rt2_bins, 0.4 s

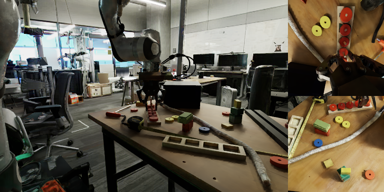R 585 249 27, 0 0 -100, -78 62 0, 35. Camera 56 -320 248, 63 75 -20, 76 -65 -2

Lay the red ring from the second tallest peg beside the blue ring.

0 126 125 146 128 129 128 198
